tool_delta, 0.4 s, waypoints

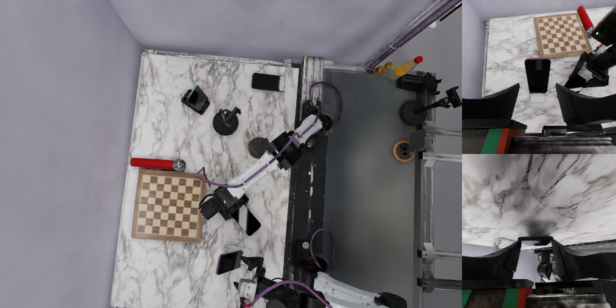R 25 1017 -144, 14 96 -25, 75 6 65, 71. L 28 863 -336, -88 44 19, 21 -1 98, 87. Camera 1054, 0 100 8, 100 0 0

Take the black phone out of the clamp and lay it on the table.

R494510502495496501459 L500500500500500500501
